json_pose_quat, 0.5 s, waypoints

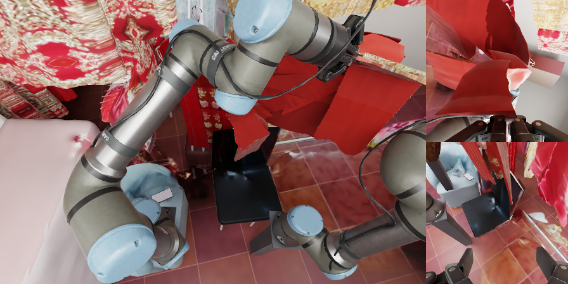R 293 -710 1232, 19 58 -79, 95 -32 0, 88. L 230 -253 1592, 37 -81 -46, 45 -28 85, 5. Camera -191 47 1896, 52 1 -85, 4 -100 1
{"right": {"position": [0.293, -0.710, 1.232], "rotation": [0.191, -0.768, -0.552, -0.264], "gripper": 0.088}, "left": {"position": [0.230, -0.253, 1.592], "rotation": [0.519, 0.798, 0.303, 0.033], "gripper": 0.005}}

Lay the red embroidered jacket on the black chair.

{"right": {"position": [0.294, -0.709, 1.231], "rotation": [0.191, -0.767, -0.552, -0.264], "gripper": 0.087}, "left": {"position": [0.231, -0.253, 1.592], "gripper": 0.000}}
